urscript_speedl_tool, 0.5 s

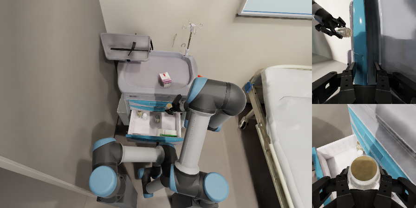R 126 1057 690, -58 72 37, 54 0 84, 48. L 51 1319 515, 4 -57 82, 3 82 57, 34. Camera 1008, 2 82 57, 100 -3 0

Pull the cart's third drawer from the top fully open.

speedl(in_tool([0.000, 0.000, 0.000, 0.00, 0.00, 0.00]), a=5) # right
rq_move(230) # right
speedl(in_tool([-0.001, -0.009, 0.000, 0.00, 0.00, 0.00]), a=5) # left
rq_move(153) # left
